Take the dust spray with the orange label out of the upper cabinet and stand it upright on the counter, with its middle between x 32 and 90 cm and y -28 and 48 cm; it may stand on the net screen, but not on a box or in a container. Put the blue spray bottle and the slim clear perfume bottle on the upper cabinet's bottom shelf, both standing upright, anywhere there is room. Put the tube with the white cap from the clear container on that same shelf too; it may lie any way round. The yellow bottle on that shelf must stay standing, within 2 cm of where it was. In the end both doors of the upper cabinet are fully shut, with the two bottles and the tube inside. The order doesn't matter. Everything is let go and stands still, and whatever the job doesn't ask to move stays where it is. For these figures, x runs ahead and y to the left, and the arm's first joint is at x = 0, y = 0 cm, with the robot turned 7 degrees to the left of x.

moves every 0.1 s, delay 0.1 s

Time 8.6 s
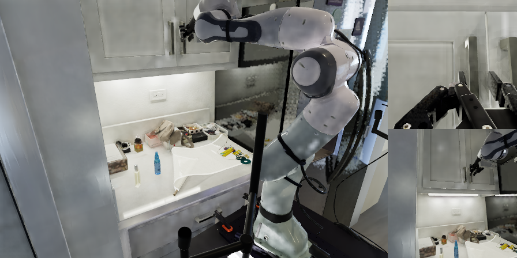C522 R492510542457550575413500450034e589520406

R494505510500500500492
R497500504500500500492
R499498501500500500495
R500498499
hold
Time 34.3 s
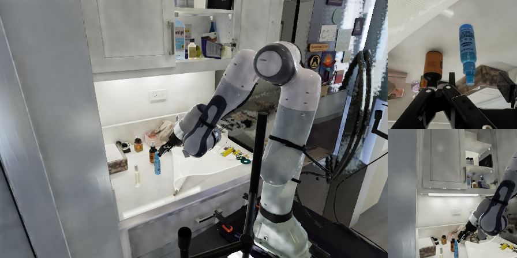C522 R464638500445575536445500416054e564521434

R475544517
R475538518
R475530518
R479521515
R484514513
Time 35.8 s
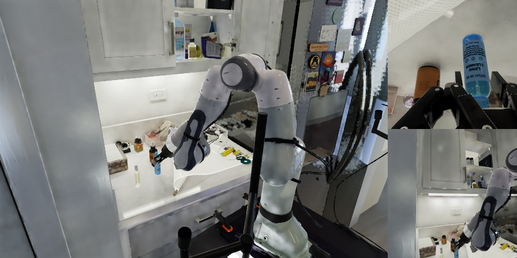C522 R454654507444574536446500416043e545530448

R501500500500500500460
R501499500500500500460
R501500500500500500461
R501500500500500500469
R500500500500500500470
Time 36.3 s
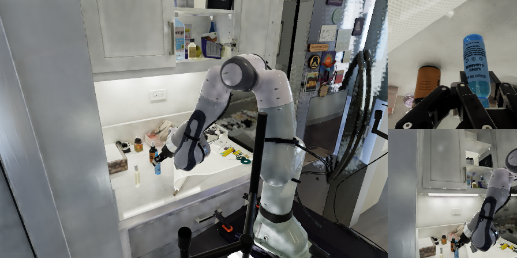C522 R454654507444574537445500416030e546529448

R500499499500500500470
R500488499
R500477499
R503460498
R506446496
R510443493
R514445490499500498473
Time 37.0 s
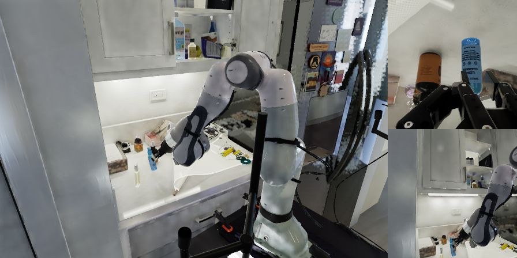C522 R452643508442573538445500416019e551526444

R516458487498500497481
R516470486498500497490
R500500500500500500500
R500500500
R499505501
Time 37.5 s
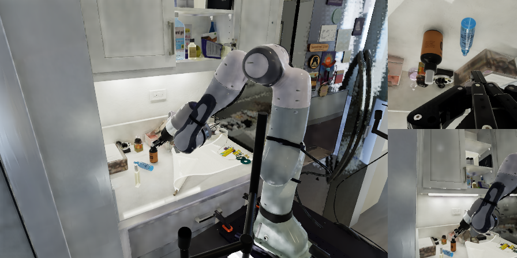C522 R454633508442572538445501416001e560522437

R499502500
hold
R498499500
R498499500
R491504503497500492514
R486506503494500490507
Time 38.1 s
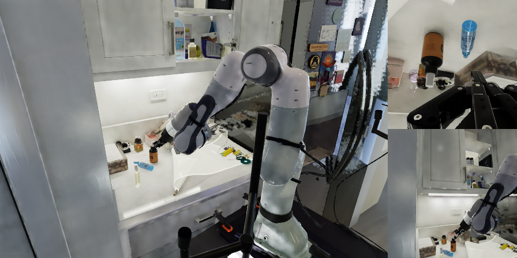C522 R455634508443573538445501417004e559522438

R482507501493500487500
R483505500495500489495
R484510505494501484507
R483515509492503479507
R478516512490503475513
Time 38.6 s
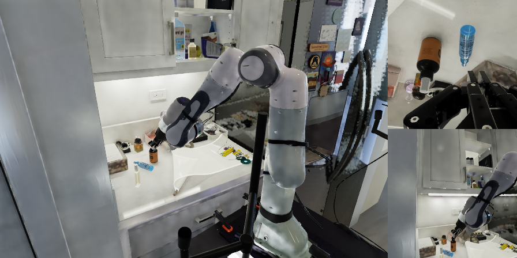C522 R450637508456584531447504416015e554523436

R473516515490504474507
R471517516491504473512
R470519516491504473507
R469520514490504473513
R468521514490504473508
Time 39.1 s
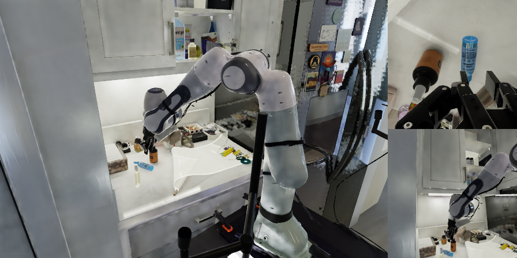C522 R443642512487597520448510415032e540531439

R468520516490504473512
R468520518490503473507
R470519518491502475510
R471517517492502476506
R478513514495501483500
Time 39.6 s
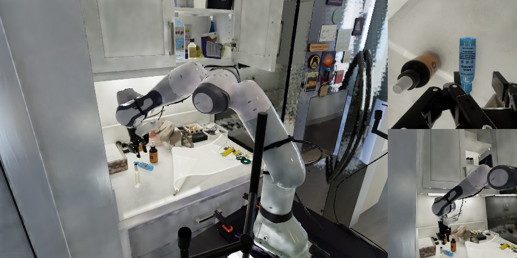C522 R435648515519598506449515415050e520548445

R482507511498501490500
R488500506499501495500
R494495502500501497500
R498493500
R501493499
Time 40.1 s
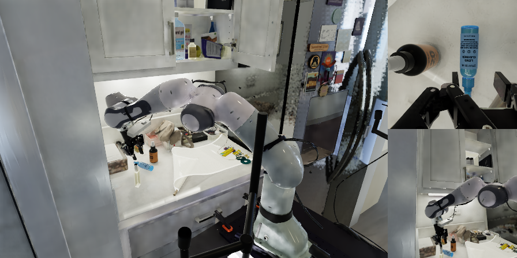C522 R430651518525597504450517415050e512563451

R502496499
R502499499
R502502500
R501502500
hold
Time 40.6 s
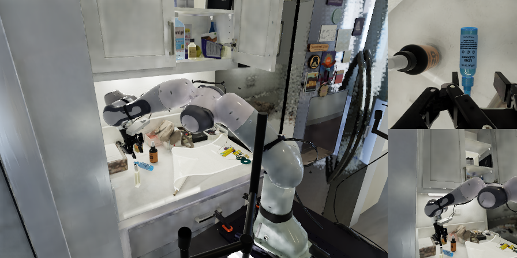C522 R430650518527596504450517415050e512564451

hold
hold
hold
hold
R504509500
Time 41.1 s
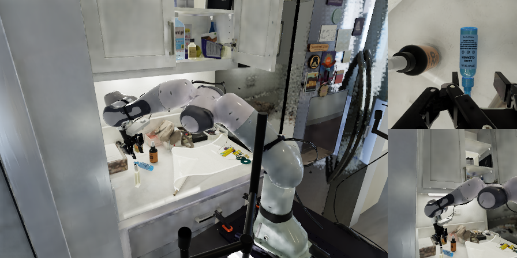C522 R430650518527596504450517415050e511564451

R507519501
R510530501
R511538502
R510539502
R510537501
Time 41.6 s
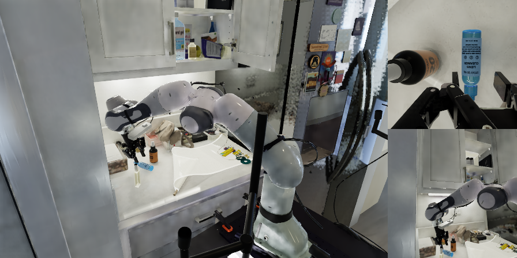C522 R433658519528596503449518416050e511565451

R507529499
R505522498
R502513498500499502494
R500507498500499502494
R499504498
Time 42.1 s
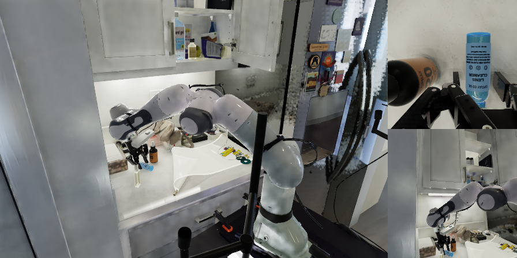C522 R436666519529596503449518416044e511566451

R499503498
R499503498
R499503498
R500502498
R501500498
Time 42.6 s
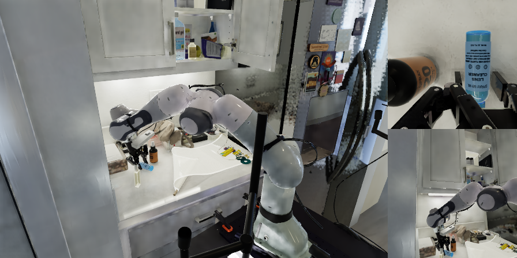C522 R435667519528596504449518416044e511565451

R502499498
R502499498
R502499498500499500460
R502499498500499500460
R501499500500499500460
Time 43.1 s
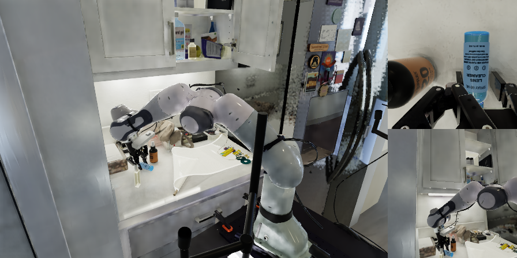C522 R435667518526596504449517416031e511564451

R502499501500499499469
R501499502500499499469
R501499502500499499470
R498489501
R495479501
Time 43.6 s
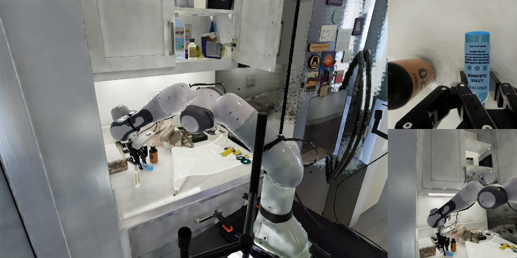C522 R435667518526596504450517415031e512563451

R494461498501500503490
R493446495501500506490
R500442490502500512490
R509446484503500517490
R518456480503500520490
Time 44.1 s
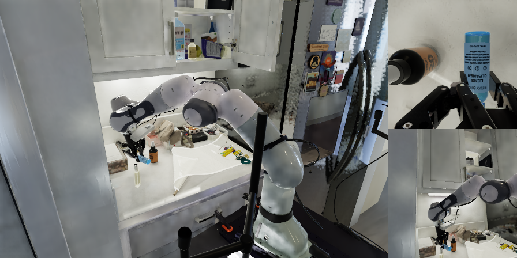C522 R431652518515599507448514416026e518554448

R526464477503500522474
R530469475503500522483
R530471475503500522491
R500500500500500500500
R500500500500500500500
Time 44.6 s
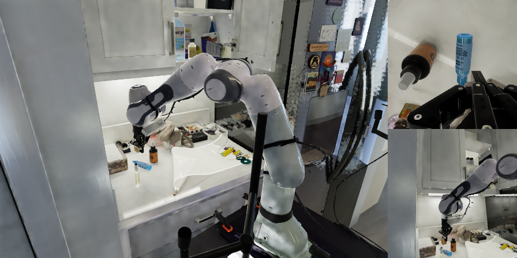C522 R438641512491599512446505416000e533535442

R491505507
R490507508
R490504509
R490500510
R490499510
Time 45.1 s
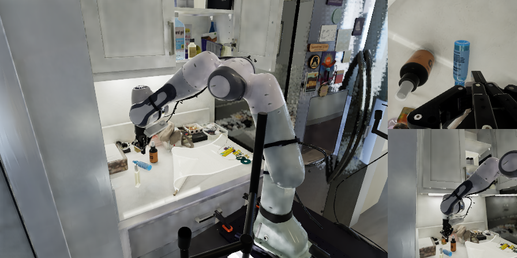C522 R437643512492599511447506415000e534534442

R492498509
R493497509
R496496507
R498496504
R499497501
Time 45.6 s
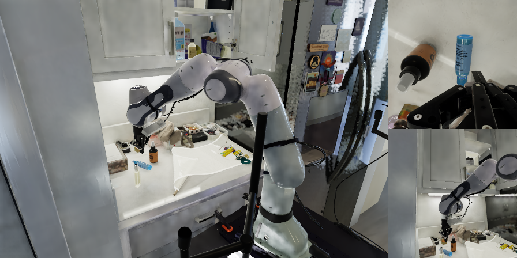C522 R435642515494599512447507416000e532536442

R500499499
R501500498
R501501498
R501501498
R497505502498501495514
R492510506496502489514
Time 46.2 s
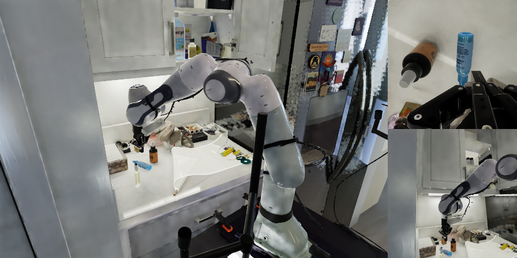C522 R436642515495599512447507416003e529538443

R485514512495503484527
R477519519496504481518
R474525522496504480532
R472529523496504480524
R475526520498503486515
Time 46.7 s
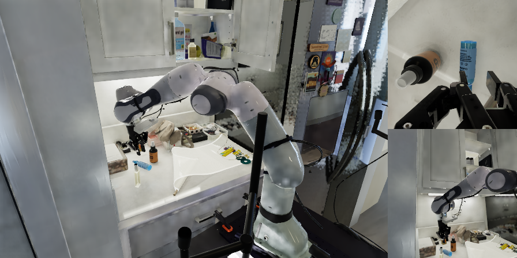C522 R434647517520598503446514417041e519552448

R479527518499502492508
R484525513500501495500
R490521508
R494517505
R495510503
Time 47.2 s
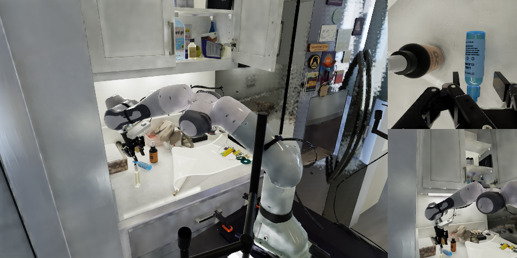C522 R431657521529596503448518417049e510570455

R496504501
R496500501
R496499500
R497500500
hold
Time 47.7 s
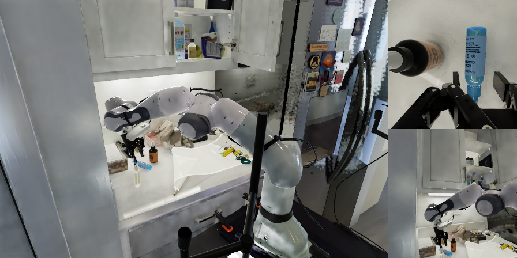C522 R430657522529596503447518417049e509572455

hold
hold
hold
hold
hold
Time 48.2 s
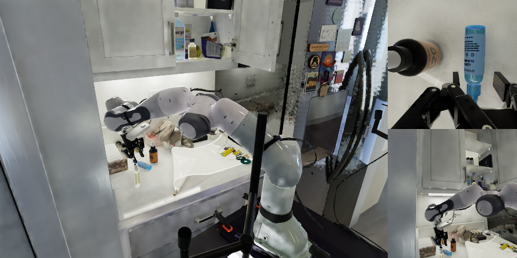C522 R429658522528596502446517417049e510572456

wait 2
R502502500
R503505500
R503506500
R504508500
R504510501
R504510501
R504511501
R504511501
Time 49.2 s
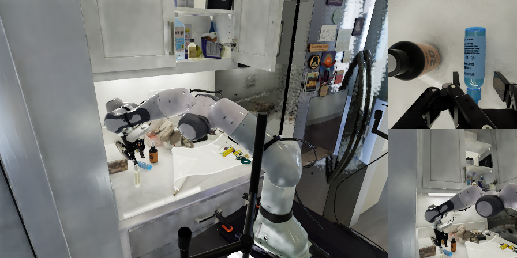C522 R431660521530596501447518417049e509573456

R503512502
R503512501
R503511501
R503511501
R503511501
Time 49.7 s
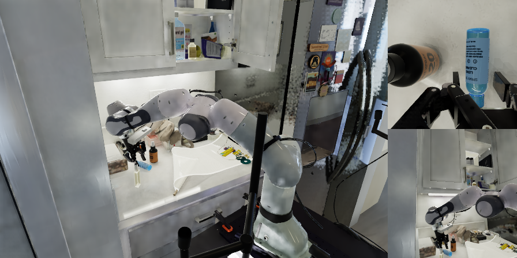C522 R432664522530595501446518417049e509573456

R503511501
R503509500
R503508500
R503508500
R502507500
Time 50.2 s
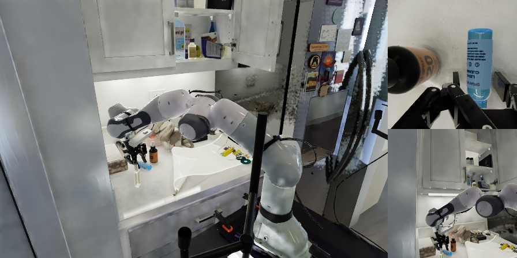C522 R433667522530595501446518417049e509573456

R502506500
R502506500
R502506500
R502506500
R502506500
R502506500
R502506500
R502506500
R502506500
R502504500501500502487
R502502499501500502487
R502502499501500502460
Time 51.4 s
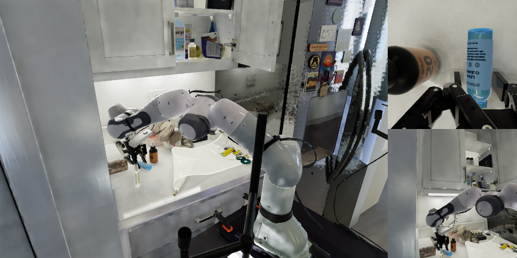C522 R432667522529596501446517417036e509573456

R503502500501500502464
R503502500501500502465
R503502500501500502470
R503502500501500502470
R503502500501500502470
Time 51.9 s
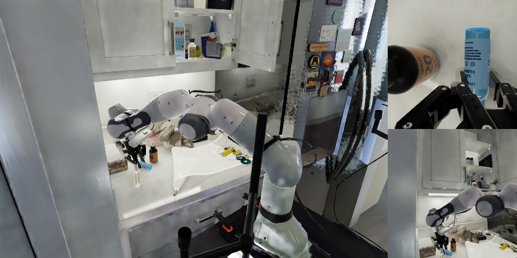C522 R432667522529596501446517418030e509572456

R504502498
R506503497
R506503496
R506503496
R505503497
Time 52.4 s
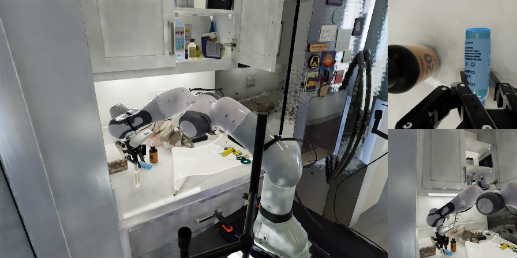C522 R432667522527596502446517418030e510570455

R503502499
R502502500
R501502501
R501502501
R501502501
R501502501
R501502501
R501502501
R501502501
R501502501
R501502501
R501502501
R501502501
R501502501
R501502501
R500493500
R499485499
R498475498
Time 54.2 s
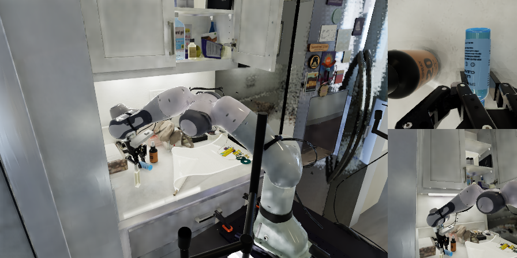C522 R433667521528596502446517418030e510569455

R495465497
R495455495501499504490
R496448493501499508490
R503446488503499514490
R509448484504498520490
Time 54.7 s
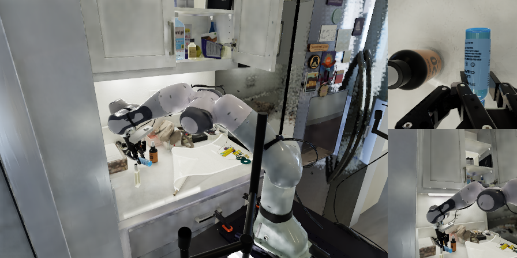C522 R432658521524597504445517418030e514562453

R517452479504498524490
R525455474504497525490
R533461470503497524490
R539470467502496523490
R538478469501496520490
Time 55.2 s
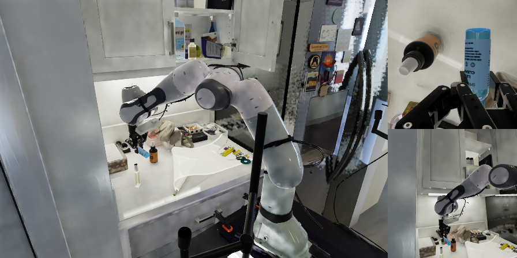C522 R433643518496599512443508418030e528541446

R529478474501497518490
R517478480500497514490
R507479486500498510490
R500481492500498508490
R496483496500498507490
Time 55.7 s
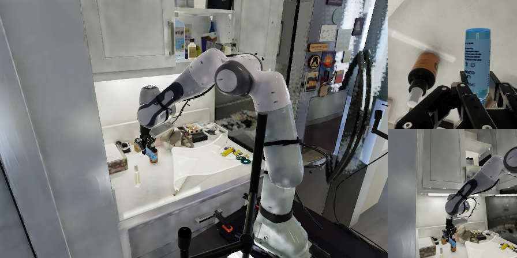C522 R442641512485598513444502417030e540530441

R494484498500498506490
R494484500500498505490
R496485500500499504490
R498489500500499503490
R499494500
